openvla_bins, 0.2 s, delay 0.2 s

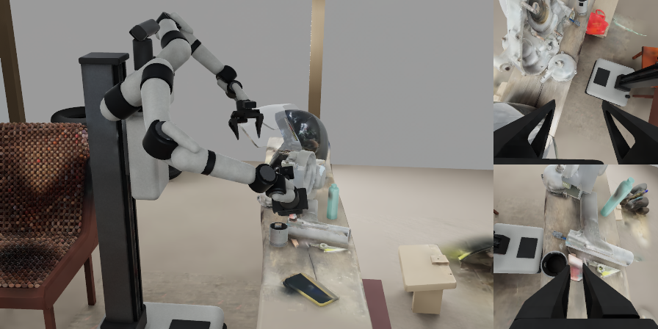R 137 144 1748, 16 48 86, 99 -13 -11, 19. L 6 -107 2158, 14 96 -24, -97 9 -22, 77. Camera 851, 0 -94 -34

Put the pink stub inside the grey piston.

121 127 130 143 142 138 39 128 128 128 128 128 128 222
